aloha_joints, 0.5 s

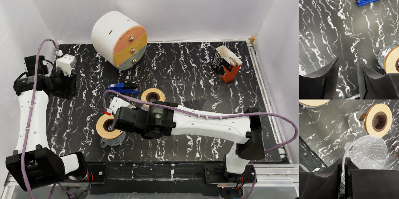R joints 82 96 97 -67 31 9, 128 31 238, 56 28 -78, 79 -47 40, 5. L joints 15 68 68 -55 23 29, 279 327 221, 62 -24 -75, -36 -93 0, 29. Camera -210 -15 952, 52 4 -85, 1 -100 -4
[0.269, 1.182, 1.182, -0.960, 0.406, 0.503, 0.33, 1.436, 1.670, 1.697, -1.169, 0.533, 0.164, 0.05]

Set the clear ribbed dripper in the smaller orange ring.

[0.269, 1.182, 1.182, -0.960, 0.406, 0.503, 0.32, 1.128, 1.839, 1.955, -1.161, 0.405, -0.136, 0.00]
